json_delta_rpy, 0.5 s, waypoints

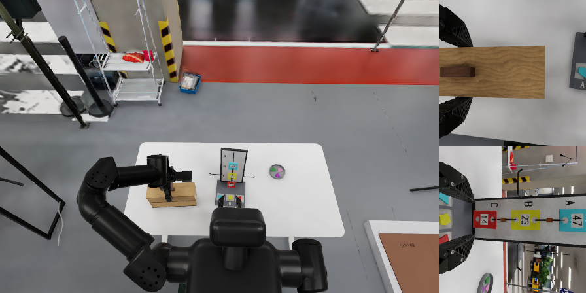R 403 -1 103, 98 -5 -17, -5 -100 1, 58. L 400 308 130, 6 0 -100, -99 -9 -6, 74. Camera -123 37 1324, 57 2 -82, 4 -100 0

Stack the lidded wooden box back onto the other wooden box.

{"right": {"position": {"x": 0.4, "y": -0.3, "z": 0.2}}, "left": {"position": {"x": 1.9, "y": 0.2, "z": -4.3}, "rotation": {"roll": -0.5, "pitch": 3.6, "yaw": 0.0}, "grip": 0.34}}
